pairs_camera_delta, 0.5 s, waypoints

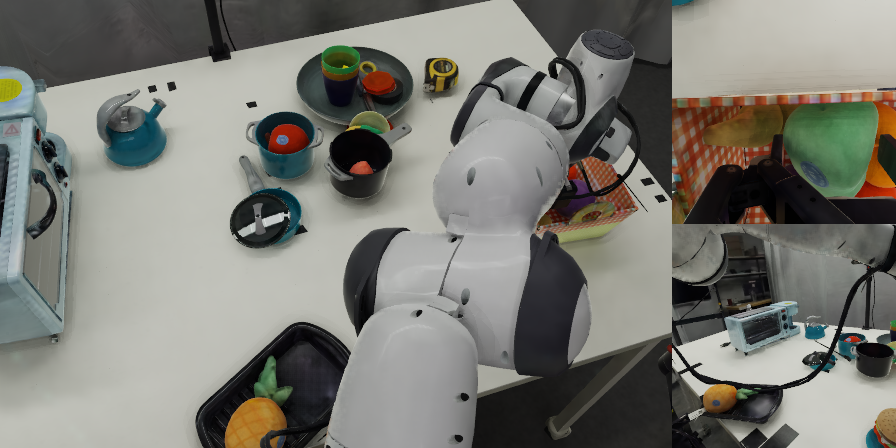R 366 -61 1087, 3 52 85, -18 -84 52, 72. Camera 926, 0 -57 -82

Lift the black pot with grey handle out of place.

position x=-32 y=-53 z=-76 rotation rx=+3.4 ry=-3.4 rz=-6.4 grip=-5
